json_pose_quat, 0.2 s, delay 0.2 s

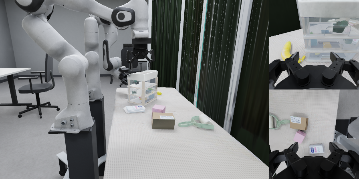R 337 -247 317, 4 3 -100, -100 0 -4, 85. L 342 295 104, 71 -57 -41, -63 -78 0, 85. Camera 241 -1128 440, 7 96 -26, 100 -7 0
{"right": {"position": [0.337, -0.247, 0.317], "rotation": [0.023, -0.709, 0.705, -0.003], "gripper": 0.085}, "left": {"position": [0.342, 0.295, 0.104], "rotation": [0.181, 0.791, -0.280, 0.512], "gripper": 0.085}}

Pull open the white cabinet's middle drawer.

{"left": {"position": [0.342, 0.292, 0.101], "rotation": [0.181, 0.791, -0.279, 0.514]}}
